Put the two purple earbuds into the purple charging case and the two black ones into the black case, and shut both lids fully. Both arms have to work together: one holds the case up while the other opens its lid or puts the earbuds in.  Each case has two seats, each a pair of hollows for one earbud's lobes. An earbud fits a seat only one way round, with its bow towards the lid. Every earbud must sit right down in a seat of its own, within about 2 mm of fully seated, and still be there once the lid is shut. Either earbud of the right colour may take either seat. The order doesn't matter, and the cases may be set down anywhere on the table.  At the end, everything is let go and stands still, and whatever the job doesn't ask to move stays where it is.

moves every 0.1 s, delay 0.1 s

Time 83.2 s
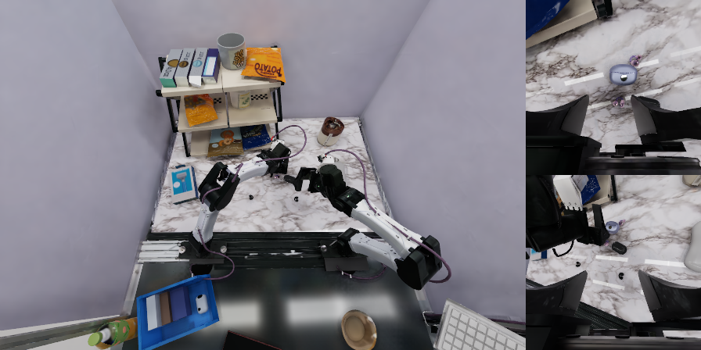C561 R547702358467555577593530519104 L516730392514576564598498481082

L515494513505501502500
L514494512505501502500
L512494511505501502500
L512494511505501502500
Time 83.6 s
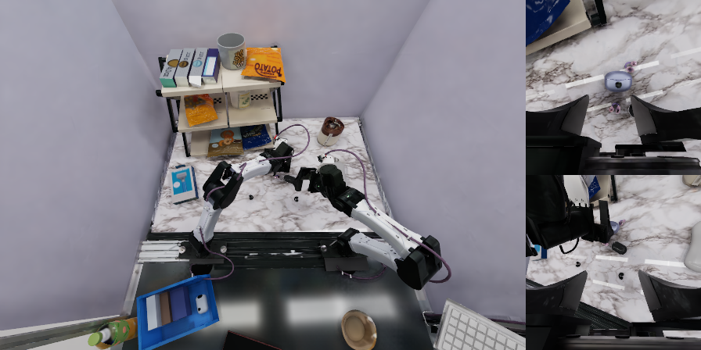C561 R547702358467555577593530519104 L519731394514575565598499480082

L512494511504501502500
L510493509504501501500
L507492507504500501500
L505492505504500501500
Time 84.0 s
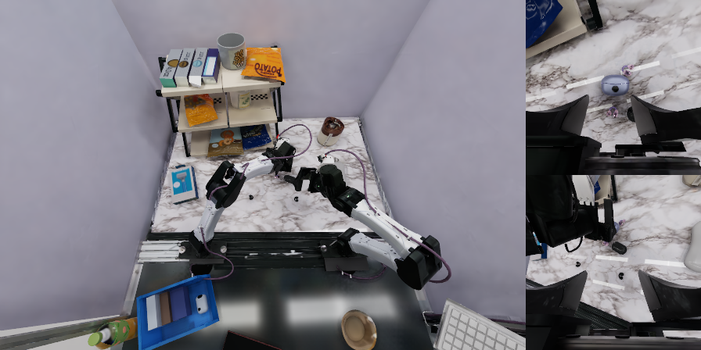C561 R547702358467555577593530519104 L521732396514575565598500479082

L505491505504500501500
L505491505504500501500
L505491505503500501500
L505492505503500500500
L504495504
